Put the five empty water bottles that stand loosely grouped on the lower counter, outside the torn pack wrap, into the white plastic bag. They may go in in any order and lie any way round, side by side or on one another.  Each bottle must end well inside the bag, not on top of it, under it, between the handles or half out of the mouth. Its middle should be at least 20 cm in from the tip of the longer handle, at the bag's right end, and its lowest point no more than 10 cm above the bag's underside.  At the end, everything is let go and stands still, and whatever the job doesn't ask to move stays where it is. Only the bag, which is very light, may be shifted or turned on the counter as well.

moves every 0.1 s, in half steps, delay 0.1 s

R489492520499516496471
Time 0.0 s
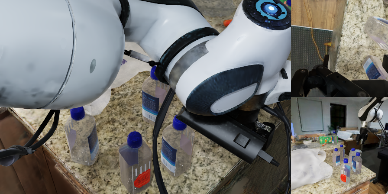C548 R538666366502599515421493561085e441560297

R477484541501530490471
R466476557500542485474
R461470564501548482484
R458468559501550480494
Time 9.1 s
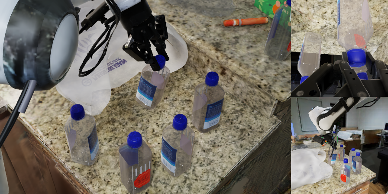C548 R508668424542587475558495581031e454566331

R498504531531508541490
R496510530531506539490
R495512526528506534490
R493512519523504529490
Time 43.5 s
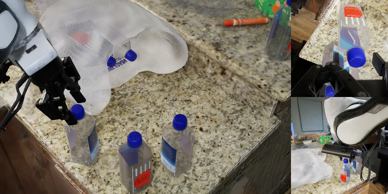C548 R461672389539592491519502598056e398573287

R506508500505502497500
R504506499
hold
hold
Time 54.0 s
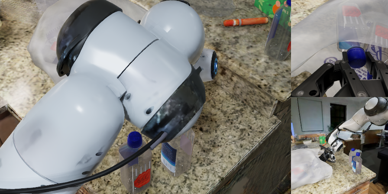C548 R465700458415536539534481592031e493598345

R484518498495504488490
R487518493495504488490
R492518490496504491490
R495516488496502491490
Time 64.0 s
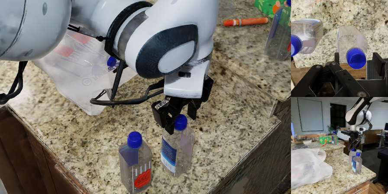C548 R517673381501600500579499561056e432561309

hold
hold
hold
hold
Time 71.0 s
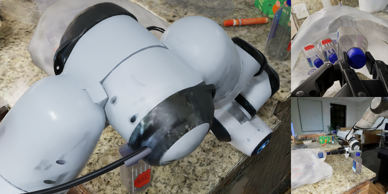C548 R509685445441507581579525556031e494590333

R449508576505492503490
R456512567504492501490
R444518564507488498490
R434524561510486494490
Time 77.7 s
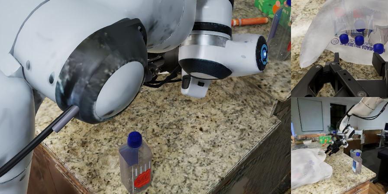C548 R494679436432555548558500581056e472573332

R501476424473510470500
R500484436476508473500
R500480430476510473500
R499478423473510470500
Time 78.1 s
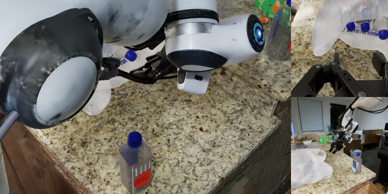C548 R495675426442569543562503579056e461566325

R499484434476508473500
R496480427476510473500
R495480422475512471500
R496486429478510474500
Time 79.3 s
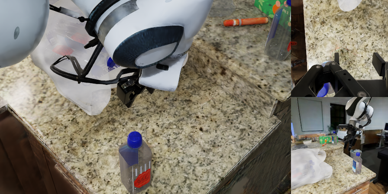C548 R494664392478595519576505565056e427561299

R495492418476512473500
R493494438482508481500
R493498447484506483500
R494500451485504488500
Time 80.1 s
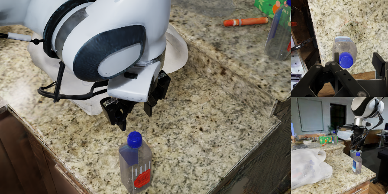C548 R493662375496600507583499556056e410566290

R500500475489500493500
R500500475489500493500
R500500477489500493500
R499500481489500495500
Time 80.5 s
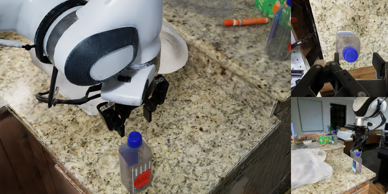C548 R493662372499600505584498555056e407568289

R499500487491500496500
R502500492490498497500
R503500497492498498500
R502502499492496500500
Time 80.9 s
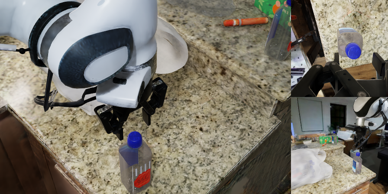C548 R492662370501600504584498554056e405569288

R502502499492496500500
R502500501494496500500
R503498503
R505496505
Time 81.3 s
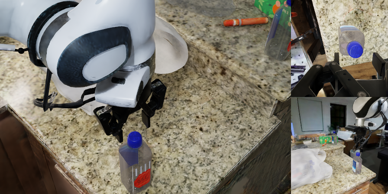C548 R492663369501600501584498554056e404569289

R504512507
R504528507
R503538505
R505540505
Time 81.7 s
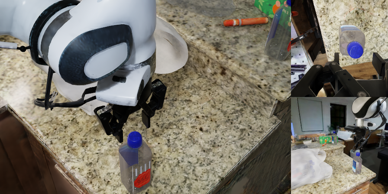C548 R492664369500600499584500554056e405568290

R507540506502496499500
R507536506505496497500
R507534504505496497500
R507532504505496495500
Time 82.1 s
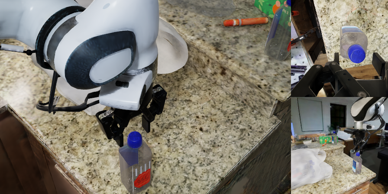C548 R492668369499600498584502555056e407567292

R505532503505496495500
R505528503505496497500
R503522503505496497500
R505518505507498498500
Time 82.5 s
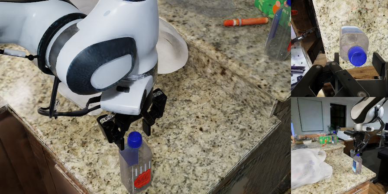C548 R492671369499600498583502555056e408567293

R505514505507498498500
R505512505507498498500
R503512503507498498500
R503512505507498498500
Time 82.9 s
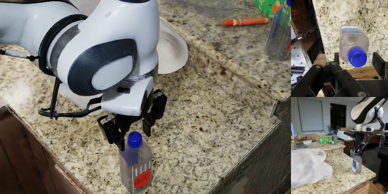C548 R493671369500600498583502556056e409566293

R501510502505498497500
R499506504
R497502503
R495500505
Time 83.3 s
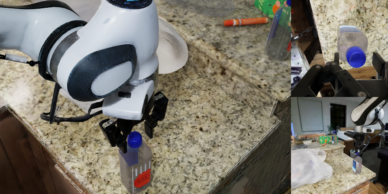C548 R494673369501600499583499556056e409566293

R495498505
R495498503
R496498501
R496498501
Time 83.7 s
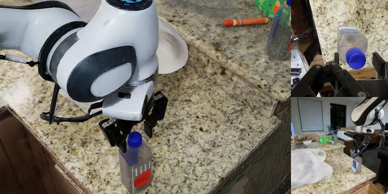C548 R493673370501600500583499556056e409566293

hold
hold
hold
hold
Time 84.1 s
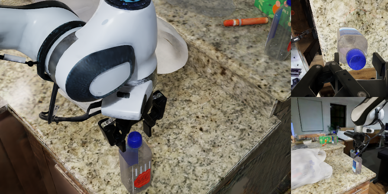C548 R493673370501600500582499557056e409566293

hold
R501500498500502500460
R500500500500502500460
R500500500500502500460
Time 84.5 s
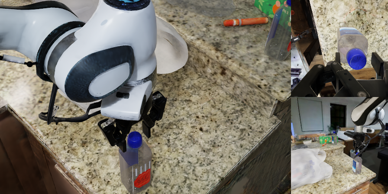C548 R493673370501600500582499557048e408567292

R500500500500502500460
R500500500500502500467
R500500500500500500469
R502500501500500500469
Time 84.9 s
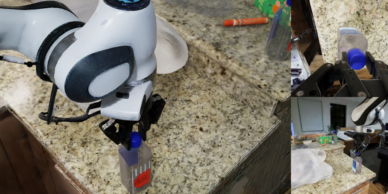C548 R493673370501600500582499557031e408567292

R502500501500500500469
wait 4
R510484525510500509490
R518470550522500518490
R520466557524498519490
R530466574529496524490
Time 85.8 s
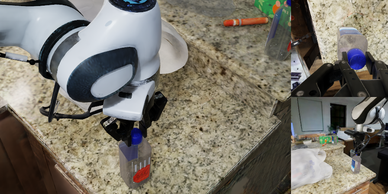C548 R494671372498600506584498555031e410566292

R534472585532494529490
R527482571524494525490
R531494578526494526490
R534504585530494528490
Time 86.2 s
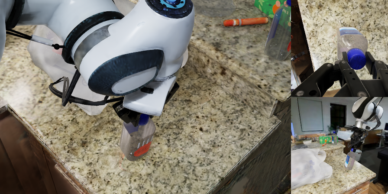C548 R497666381487597522584499554031e418563294

R536510598537494532490
R545518605541494533490
R549526606541494533490
R549532604539496533490
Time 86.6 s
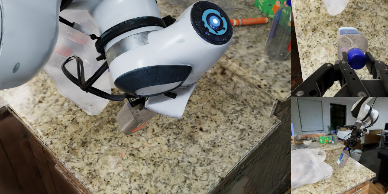C548 R500666393473588539584501555031e430561299

R539528579527494524490
R533528573525494521490
R524520568525494521490
R520514567527494522490
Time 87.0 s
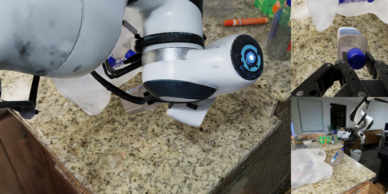C548 R505671404464577552584503554031e444560308

R516510550521494516490
R516510543519494515490
R513508538517494513490
R511506538517494513490
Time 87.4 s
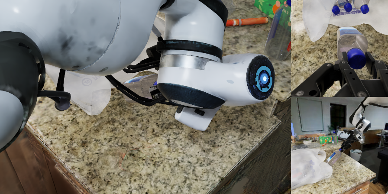C548 R507674410458569560584504554031e452562314

R510506534515494512490
R508506531514494510490
R509504529512494509490
R509504529512494509490
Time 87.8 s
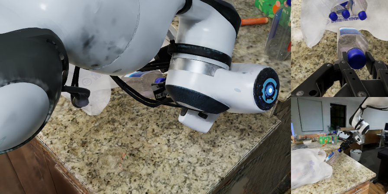C548 R508675413455563563584505554031e456563317

R509502527512494509490
R509502521511496507490
R509500515509496506490
R506498510507496504490
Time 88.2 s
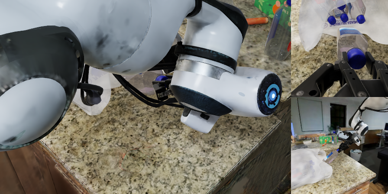C548 R508676416453560565584505555031e459564319

R504496509505494503490
R504494509505494503490
R504494507505494503490
R505498505504496501490
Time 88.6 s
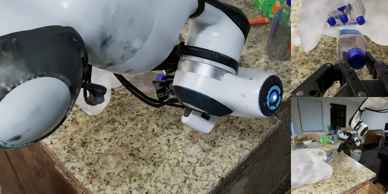C548 R508676416452558566583505555031e460565320

R505500503
R502502501
hold
hold
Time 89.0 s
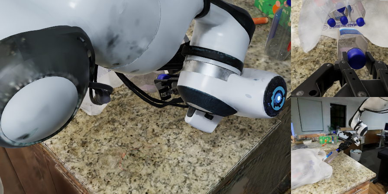C548 R509676417451557566582505557031e461565321

hold
hold
R505510522512502511490
R509520544521504522490
R517536560529504530490
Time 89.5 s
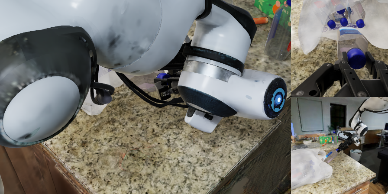C548 R509675418450554568582505556031e463566322

R526550567530504535490
R529558572529506539490
R530558576529506541490
R517554587527504540490
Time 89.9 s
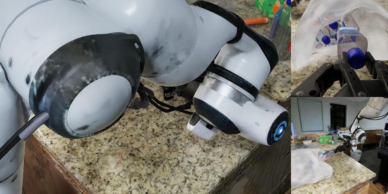C548 R511680427445533577583511555031e475574329

R504548594525502540490
R499536574518500527490
R485524575513498520490
R472512577511498515490
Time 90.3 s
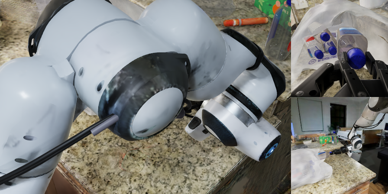C548 R512686438442513581581519555031e487585337

R470502569507498512490
R459500572506496510490
R452500574504496507490
R456502567502496507490
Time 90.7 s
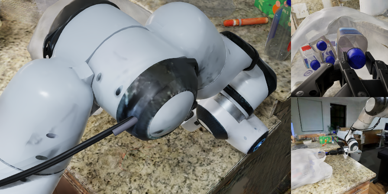C548 R508686448441505581580520557031e490591341

R442508565503492503490
R432512563504490499490
R439516552505490497490
R436520556506490493490
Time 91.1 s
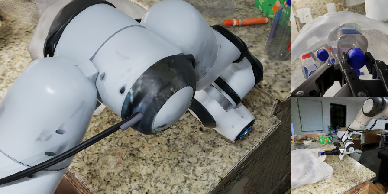C548 R500684456438500579577519561031e489593345

R440524555507490489490
R442524555507490487490
R458524543503492488490
R467524541503492490490
